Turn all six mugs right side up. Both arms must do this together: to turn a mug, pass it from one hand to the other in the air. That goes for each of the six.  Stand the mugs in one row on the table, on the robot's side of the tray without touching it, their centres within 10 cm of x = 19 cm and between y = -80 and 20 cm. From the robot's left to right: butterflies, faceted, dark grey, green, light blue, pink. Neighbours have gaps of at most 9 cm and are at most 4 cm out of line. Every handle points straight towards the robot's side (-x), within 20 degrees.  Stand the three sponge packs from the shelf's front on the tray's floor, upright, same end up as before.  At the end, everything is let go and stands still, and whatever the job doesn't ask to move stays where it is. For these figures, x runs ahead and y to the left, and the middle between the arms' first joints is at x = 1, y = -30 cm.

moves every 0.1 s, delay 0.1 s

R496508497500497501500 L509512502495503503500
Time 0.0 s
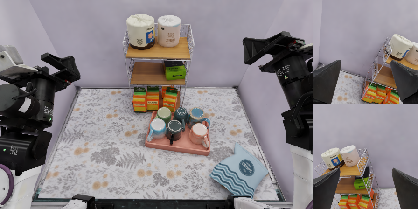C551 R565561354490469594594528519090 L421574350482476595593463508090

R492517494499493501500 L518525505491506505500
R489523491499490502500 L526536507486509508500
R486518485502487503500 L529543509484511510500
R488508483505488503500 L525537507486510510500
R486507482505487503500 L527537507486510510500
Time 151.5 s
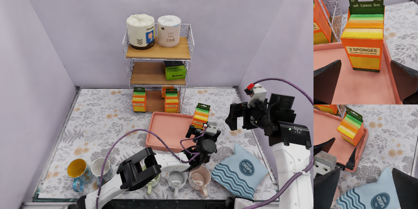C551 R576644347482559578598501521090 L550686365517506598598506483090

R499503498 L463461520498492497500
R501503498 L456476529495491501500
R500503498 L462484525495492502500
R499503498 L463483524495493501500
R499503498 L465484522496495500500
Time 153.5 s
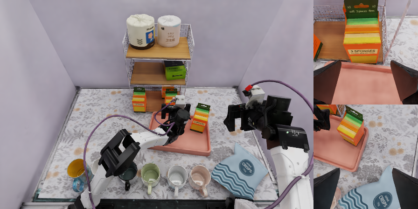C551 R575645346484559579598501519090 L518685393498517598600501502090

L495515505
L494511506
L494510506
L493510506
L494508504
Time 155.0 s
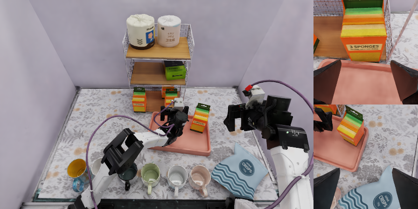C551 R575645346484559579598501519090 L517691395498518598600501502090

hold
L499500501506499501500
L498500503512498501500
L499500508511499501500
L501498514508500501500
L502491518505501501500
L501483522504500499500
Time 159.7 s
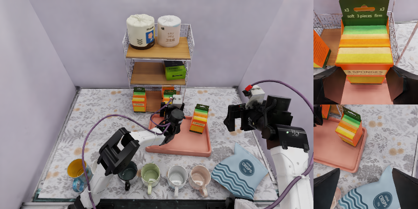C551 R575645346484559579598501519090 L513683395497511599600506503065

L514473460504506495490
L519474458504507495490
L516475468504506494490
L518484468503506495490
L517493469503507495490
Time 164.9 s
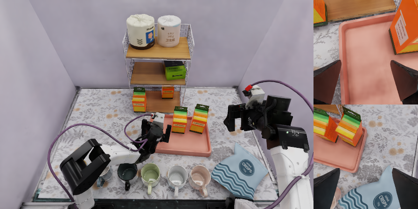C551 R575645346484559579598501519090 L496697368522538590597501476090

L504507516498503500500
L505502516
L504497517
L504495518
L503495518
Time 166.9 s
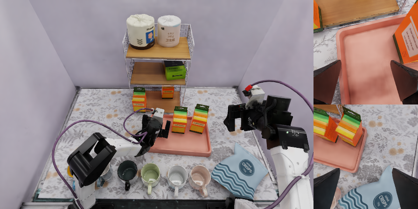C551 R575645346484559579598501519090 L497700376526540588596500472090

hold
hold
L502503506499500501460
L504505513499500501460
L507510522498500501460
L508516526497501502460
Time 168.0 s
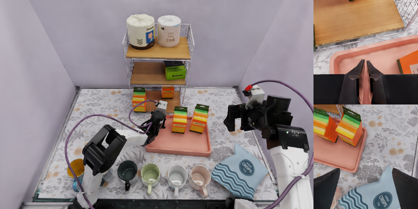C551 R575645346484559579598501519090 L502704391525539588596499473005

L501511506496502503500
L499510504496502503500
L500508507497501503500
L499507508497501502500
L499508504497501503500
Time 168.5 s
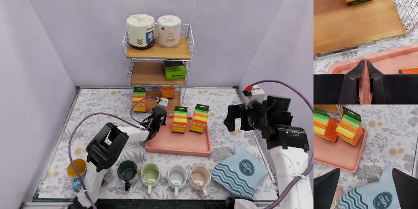C551 R575645346484559579598501519090 L503705396526540588596499472005

L498509503496501503500
L498510504496500503500
L497510504496500503500
L496511505496500503500
L496512504496500503500
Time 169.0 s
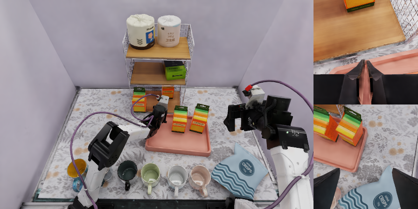C551 R575645346484559579598501519090 L504704399527540588596499471005

L497512502496500503500
L497512499496501503500
L497512496496501503500
L498512495496501503500
L497512495496501503500
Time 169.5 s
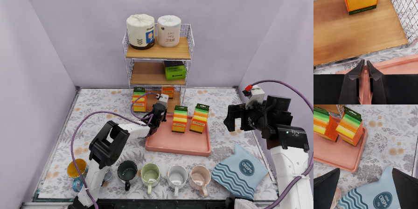C551 R575645346484559579598501519090 L504704402526540588596499472005

L497512495496501503500
L497512495496501503500
L498511495496500503500
L498511495496500503500
L498511495496500503500
L497511495497500502500
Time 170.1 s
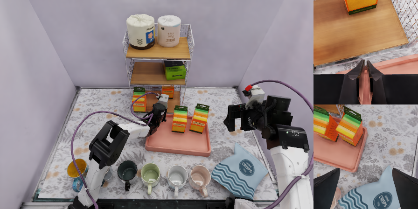C551 R575645346484559579598501519090 L504704402527540588596499471005

L498510495497500502500
L497510495497500502500
L498510495497500502500
L498510496497500502500
L497510496497500502500
L498510496497500502500
L498508496
L498508497
L498508497
L498500496498500501540
L497492496498500501540
L495483490498501501540
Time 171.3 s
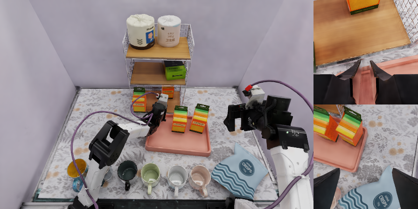C551 R575645346484559579598501519090 L502704403524541588596500473029

L496473483498503500540
L489468477500501500540
L484464474504499498528
L476463480511493497508
L474448493521488493500
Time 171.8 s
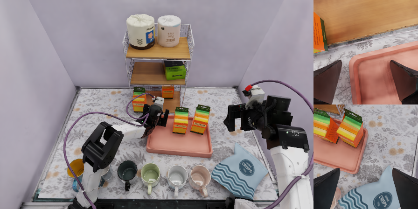C551 R575645346484559579598501519090 L493708393519552583596505474089

L470440503528482492500
L466440509533478491500
L463439513535476491500
L461439513536475491500
L470440514531479491500
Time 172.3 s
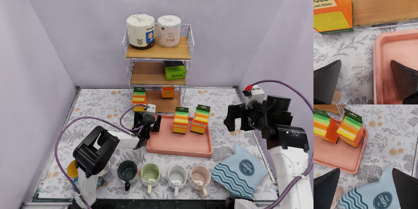C551 R575645346484559579598501519090 L480708387504541591599510491090

L473440514530481491500
L475441515529482491500
L475442515529482490500
L479445515527484490500
L484449519525486489500
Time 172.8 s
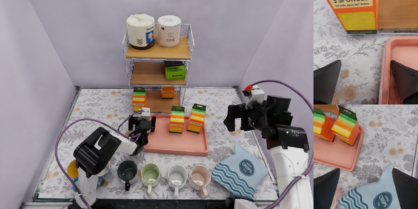C551 R575645346484559579598501519090 L471705387490527596599513507090

L487451522523488489500
L489453523521490489500
L490454524520490490500
L490454525519491490500
L492455526519491490500
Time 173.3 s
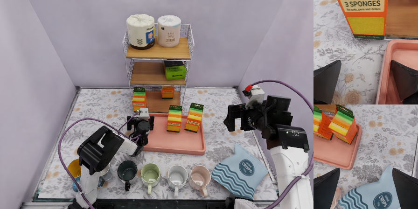C551 R575645346484559579598501519090 L468705389484520597598512513090

L492455524519492490500
L494454521518492490500
L495453518518493490500
L495453517517494490500
L496453516517494490500
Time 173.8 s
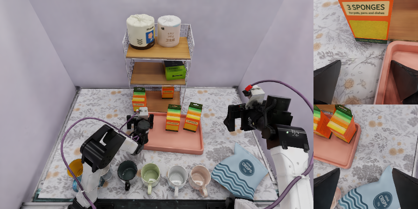C551 R575645346484559579598501519090 L467706391482518597598512516090

L496453516517494490500
L497455515516494490500
L499460511515496491500
L502468507512498492500
L505476503509501494500
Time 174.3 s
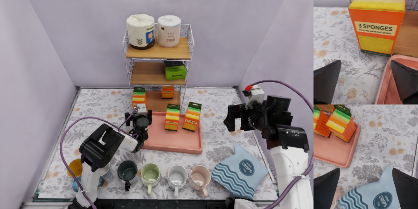C551 R575645346484559579598501519090 L464699395476511596597507523090

L508482501507502496500
L508486501505503497500
L507490500503503498500
L505495500
L504499500
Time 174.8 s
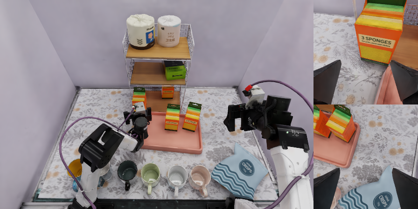C551 R575645346484559579598501519090 L464694396475505597597501525090

L503503499
L502505499
L502505499
L501505499
L501505499
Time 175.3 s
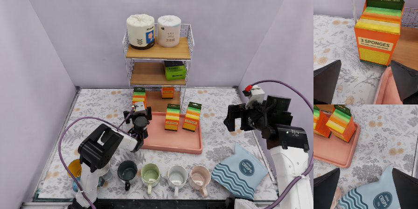C551 R575645346484559579598501519090 L465693396476505597597500524090

L500505499
L500505499
L500504499
L499504499
L499504499
L499503499
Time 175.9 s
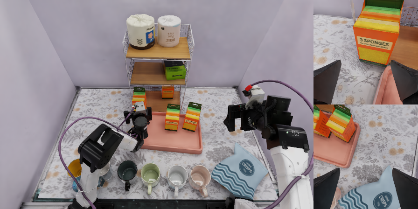C551 R575645346484559579598501519090 L465693396477505597597500523090

L499503499
L499502499
L501502502500500500460
L502502505500499500460
L503501508500499500467
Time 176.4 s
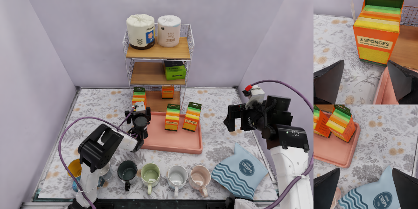C551 R575645346484559579598501519090 L465694396477505597597501523066

L504501510500499500494
L504501516
L503504520
L501508517
L504510515
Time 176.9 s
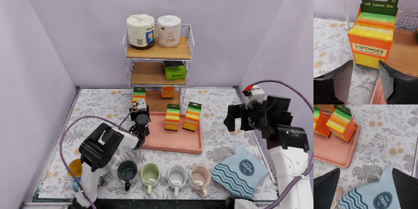C551 R575645346484559579598501519090 L467691400477504597597499523047

L503509514
L504508515
L502507512
L502508511
L502508511
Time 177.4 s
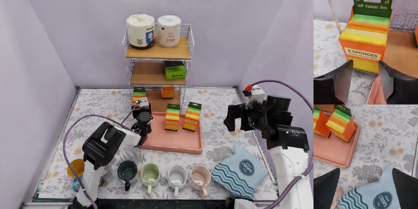C551 R575645346484559579598501519090 L470692403477505597597500523047

L504507513
L504507512
L503508510
L501508508
L500508506
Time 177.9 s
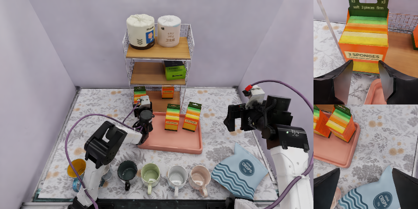C551 R575645346484559579598501519090 L471692405477505597597500523047

L500508505
L500507505
L499507505
L499506504
L498504502
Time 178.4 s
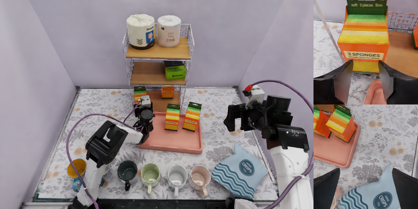C551 R575645346484559579598501519090 L472693406477505597597501523047

L497501502
L498498502
L498498501
L498499501
hold
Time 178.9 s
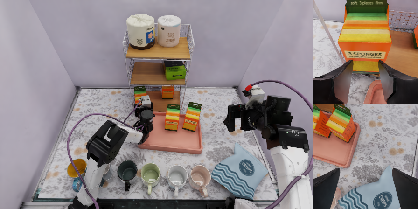C551 R575645346484559579598501519090 L472694407477505597597501523047

hold
hold
L501499493500500500540
L503497486500500500540
L502493481500500500533
L501489478501499500506
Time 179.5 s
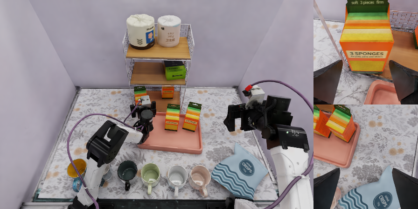C551 R575645346484559579598501519090 L471695406477506597597501523086

L500481478503499499500
L502472481505499498500
L502472485505499498500
L501473490505499498500
L500476494505499498500
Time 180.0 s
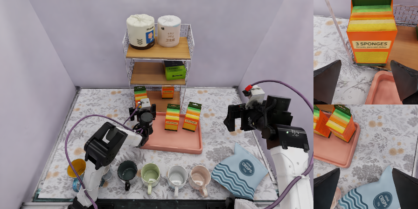C551 R575645346484559579598501519090 L470694402476507597597503524090

L500477495505499499500
L500475497505499499500
L500475497505499498500
L501475497505499498500
L502475497505499497500
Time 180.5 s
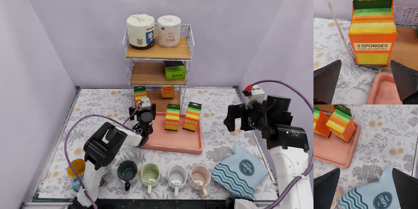C551 R575645346484559579598501519090 L470693401475506597597505525090

L502475497505499497500
L502475497505499497500
L502475497505499497500
L502478498505500497500
L503486498503500498500
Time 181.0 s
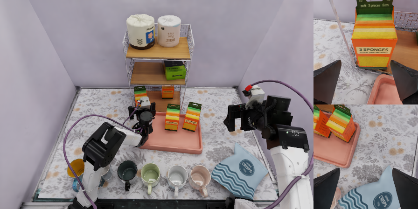C551 R575645346484559579598501519090 L469689401474504596597503526090

L503496498
L503503499
L501504499
L500504500
L500504500
